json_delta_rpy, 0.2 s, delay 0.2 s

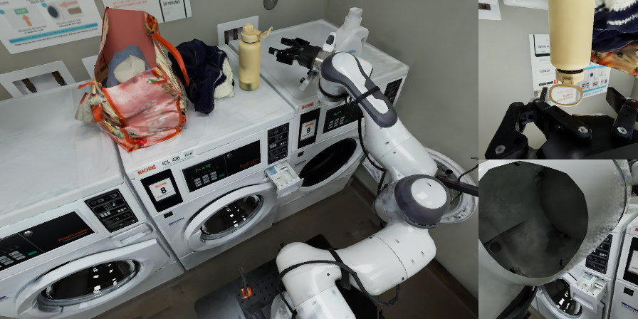R 713 -316 224, 88 47 2, -47 89 0, 88. Camera -5 204 642, 56 -29 -78, -46 -89 0

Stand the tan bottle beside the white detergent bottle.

{"arm": {"position": {"x": 25.1, "y": 12.2, "z": 0.2}, "rotation": {"roll": 0.0, "pitch": -0.3, "yaw": 0.1}}}
